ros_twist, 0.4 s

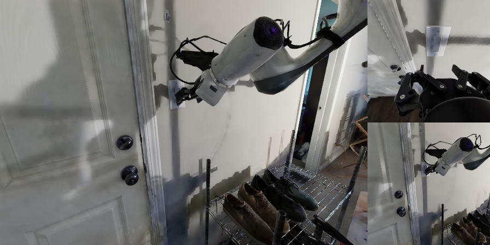R 596 220 403, 88 -7 -47, -8 -100 0, 88. Camera 141 554 476, 80 -55 -27, -57 -82 -4

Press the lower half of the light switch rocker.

twist: {linear: {x: 0.001, y: 0.000, z: -0.001}, angular: {x: 0.00, y: 0.00, z: 0.00}}
gripper: {position: 0.088}
